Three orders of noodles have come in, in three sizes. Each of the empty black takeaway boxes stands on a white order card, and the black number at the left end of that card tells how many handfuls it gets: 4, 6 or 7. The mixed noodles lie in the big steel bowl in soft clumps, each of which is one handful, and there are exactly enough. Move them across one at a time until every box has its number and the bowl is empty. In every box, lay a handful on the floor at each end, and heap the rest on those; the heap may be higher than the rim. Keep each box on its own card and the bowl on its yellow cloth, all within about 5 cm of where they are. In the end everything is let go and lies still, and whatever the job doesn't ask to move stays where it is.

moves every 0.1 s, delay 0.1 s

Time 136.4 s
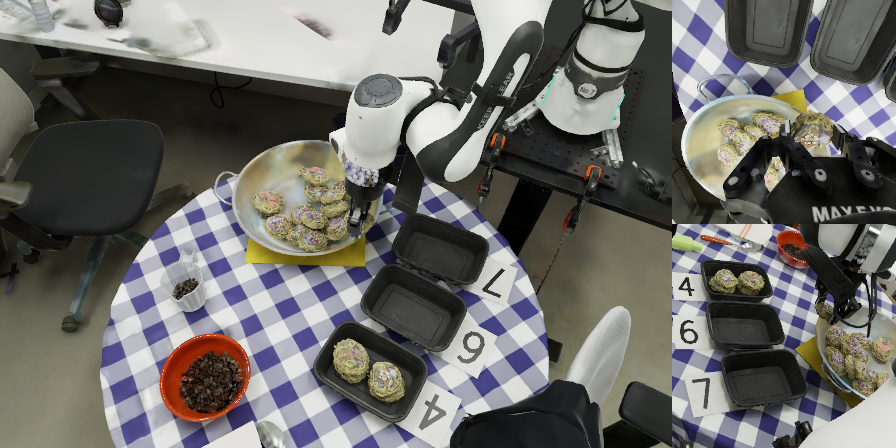C553 R509702402495600504471503404054e586554430

R531493481501508503490
R534493478501509504490
R528492485501507504490
R529493483501507504490
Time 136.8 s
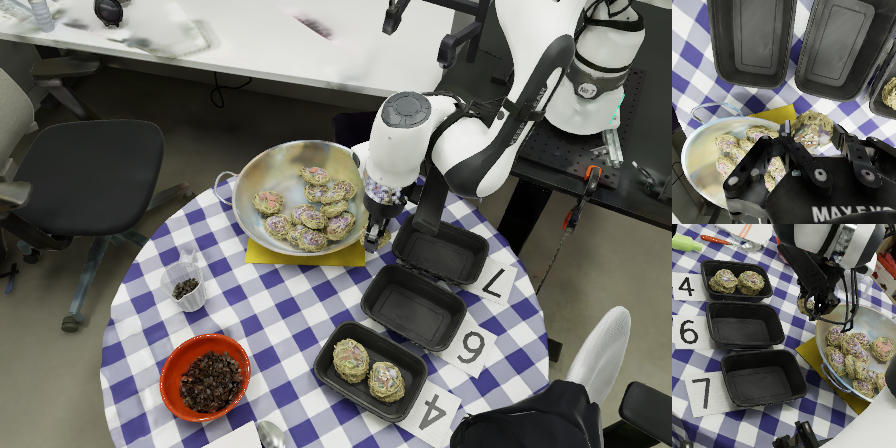C553 R518702391493600505466503406054e592554425

R530493482501507504490
R532493478501508504490
R525494485501507503490
R526496484501507504490
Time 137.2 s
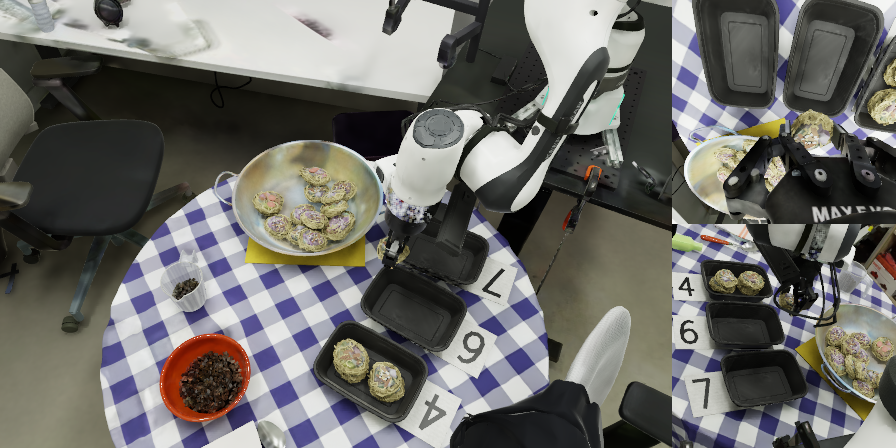C553 R526702383491599506462502407054e598554421

R526500483501508504490
R529502479501508504490
R522503485501507504490
R521510485502507504490
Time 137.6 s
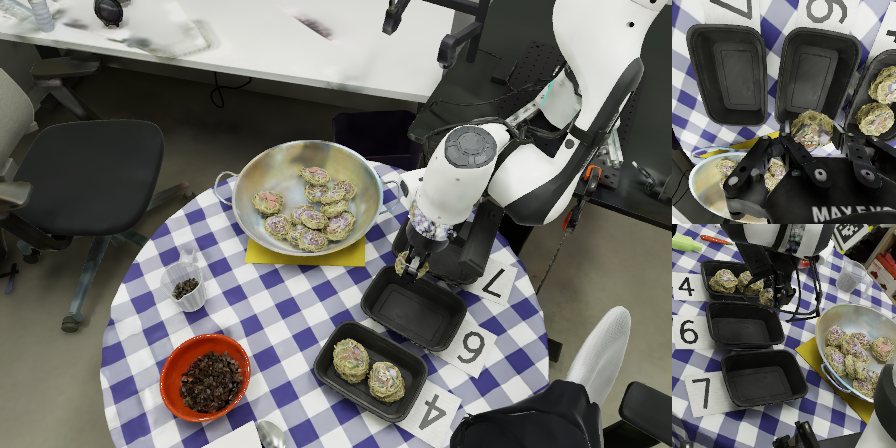C553 R534703375489599507458502409054e604554417

R518516484502507505490
R519522480502508505490
R516531480501508506490
R513538482501508506490
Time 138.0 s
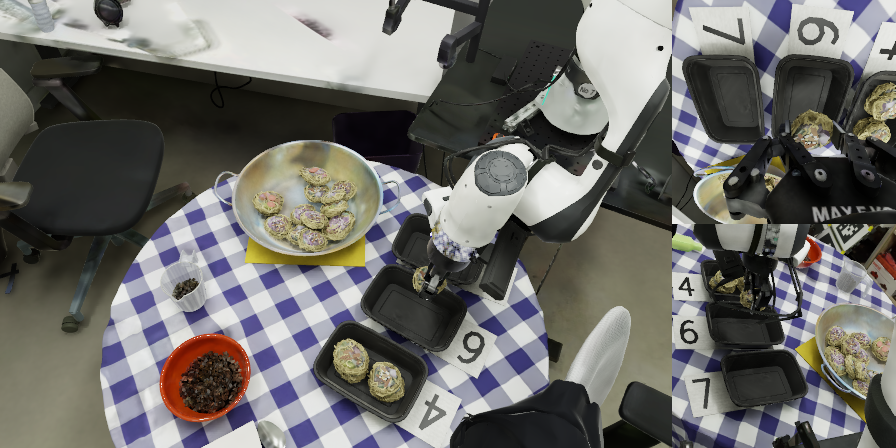C553 R542708369487599509454502411054e609559412

R509544485501509506490
R504546490501508505490
R500544493500507504490
R497538496500506503490
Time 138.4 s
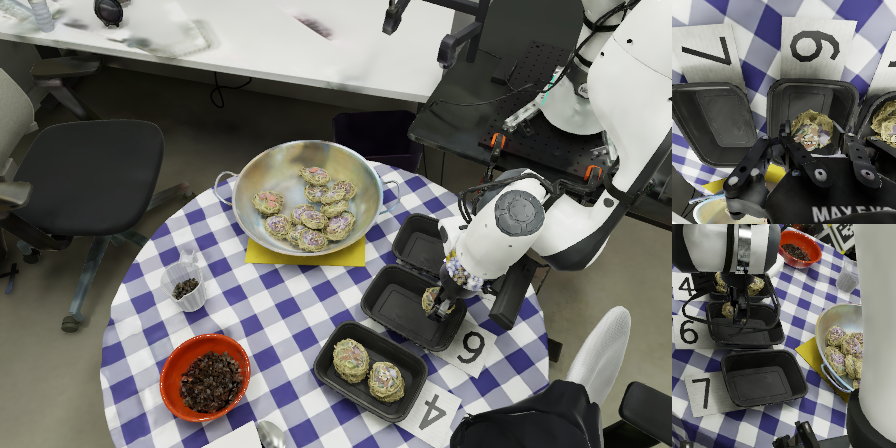C553 R545719366485598511450502413054e611567405

R495528497499505503490
R494522497499504502490
R495517497498504502490
R496514498498504501490
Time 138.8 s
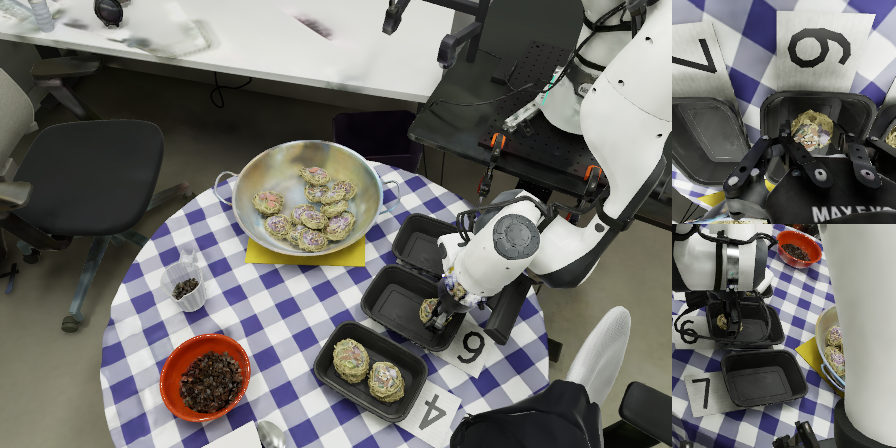C553 R545730365483598512449502414053e611576401

R496511499498504501490
R496509500498503501490
R496508500498503501490
R496508500498503501490
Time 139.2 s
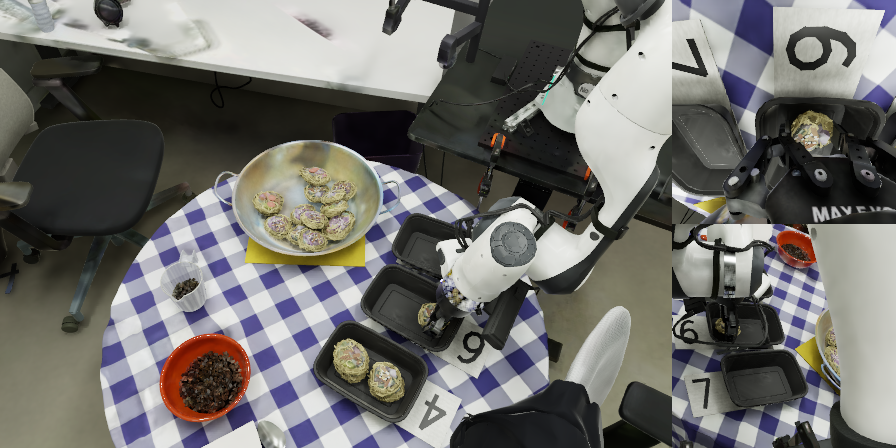C553 R545733365483598512448502414053e610579400

R496508500498503501490
R496506500498503501490
R497504500498504501490
R497501500498504501490
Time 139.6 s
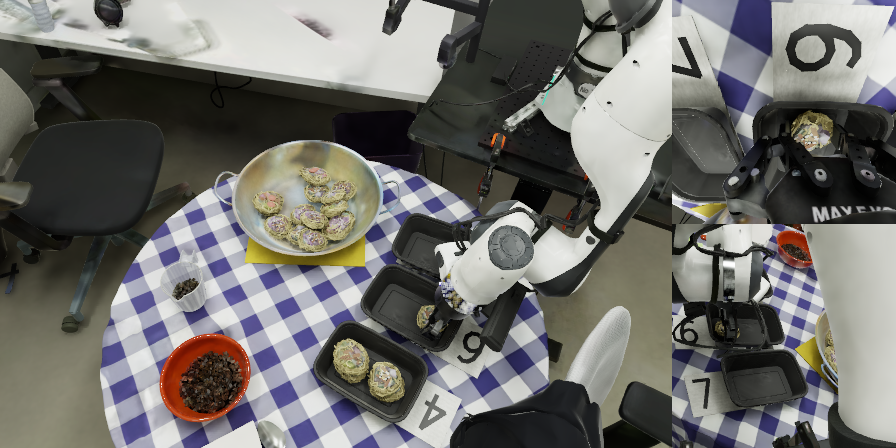C553 R545735365483598512449501414053e609581399

R497500500498503500514
R497500500499503500513
R497500500499503500513
R498500500499503501508
